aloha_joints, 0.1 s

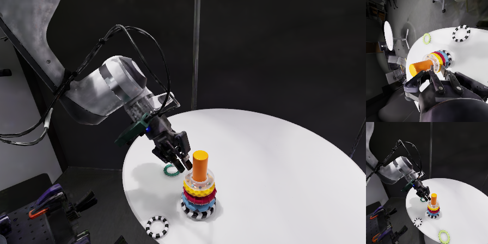R joints 17 8 -27 -142 -76 145 41, 481 -182 133, 17 -64 -75, -21 72 -66, 31. Camera 193 -486 503, 60 64 -48, 73 -68 0
[0.290, 0.141, -0.475, -2.482, -1.319, 2.536, 0.724, 0.35]

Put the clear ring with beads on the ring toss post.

[0.280, 0.175, -0.474, -2.463, -1.341, 2.559, 0.757, 0.35]
